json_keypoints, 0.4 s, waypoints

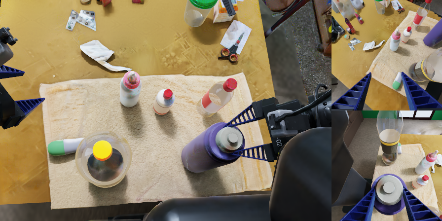R 200 -44 296, -12 77 -62, 99 15 0, 53. L 298 344 329, 41 -54 -73, -80 -61 0, 63. Camera 104 190 860, 27 -17 -95, -4 -99 16
{"right": {"points": [214.3, -136.2, 371.3, 164.1, -48.8, 296.5, 236.6, -38.2, 296.2]}, "left": {"points": [248.0, 408.9, 416.9, 264.8, 318.9, 329.0, 330.4, 368.9, 329.0]}}

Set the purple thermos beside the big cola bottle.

{"right": {"points": [215.2, -136.3, 390.2, 185.6, -45.5, 315.7, 218.1, -40.8, 315.8]}, "left": {"points": [248.0, 408.9, 416.9, 264.6, 318.8, 329.1, 330.5, 369.0, 329.1]}}
